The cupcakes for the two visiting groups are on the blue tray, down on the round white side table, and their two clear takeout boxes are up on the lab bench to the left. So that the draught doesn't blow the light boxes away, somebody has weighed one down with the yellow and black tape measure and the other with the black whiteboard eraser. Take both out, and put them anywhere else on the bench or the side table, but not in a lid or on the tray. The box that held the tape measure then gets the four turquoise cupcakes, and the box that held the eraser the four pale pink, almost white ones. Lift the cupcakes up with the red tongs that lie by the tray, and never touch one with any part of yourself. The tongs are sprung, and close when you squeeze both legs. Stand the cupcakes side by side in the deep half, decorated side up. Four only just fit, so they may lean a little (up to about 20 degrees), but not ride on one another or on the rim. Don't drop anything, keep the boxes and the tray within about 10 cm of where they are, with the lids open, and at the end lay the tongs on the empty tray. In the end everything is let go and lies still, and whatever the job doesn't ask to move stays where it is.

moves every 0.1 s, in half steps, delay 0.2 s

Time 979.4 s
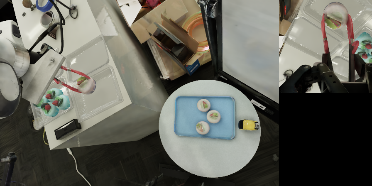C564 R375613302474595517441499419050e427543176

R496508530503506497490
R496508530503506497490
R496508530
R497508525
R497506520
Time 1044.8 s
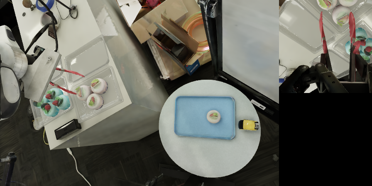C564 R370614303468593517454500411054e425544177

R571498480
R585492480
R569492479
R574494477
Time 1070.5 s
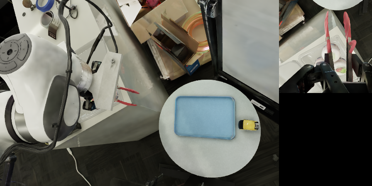C564 R416632284488599503479500402042e432539166

R562562480499486482488
R569574479499484479490
R557558483497488483500
R557560483499488484488
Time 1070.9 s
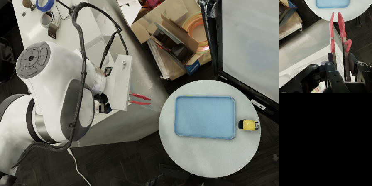C564 R423641282495600501486500401030e433540167

R559564483500486483488
R565572480500484480490
R554556480499488484490
R554560480499488484483
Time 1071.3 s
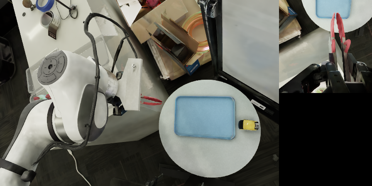C564 R430650281502600500493500400028e433540169

R558562482500486483483
R565572480501484482483
R554556480500488486490
R555558479500488486490
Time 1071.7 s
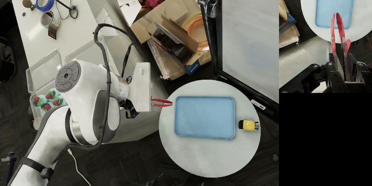C564 R436660279508600500499500400028e434541172

R557560480500486486490
R564570479500484483490
R551554480500488486490
R552558479500488486490
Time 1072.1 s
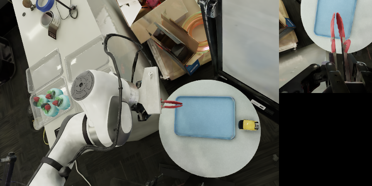C564 R442669277514599501505500400028e434543175

R555560479501486484490
R562570477503486483490
R551554480501490487490
R551558477501492487490
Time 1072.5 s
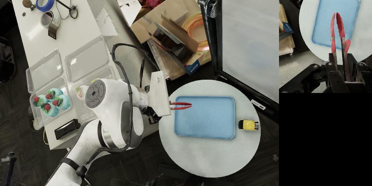C564 R449679275521598502513500401028e435545179

R552560479503492486490
R559568477504490484490
R545554480504494487490
R541560479504494487490
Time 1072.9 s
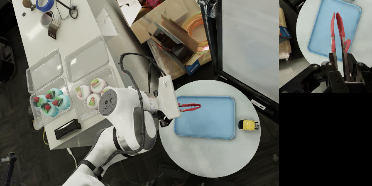C564 R456688273526596504520499402028e436547184

R540564480506492486490
R542574477506490483490
R533558479504494487490
R528564480504496484490
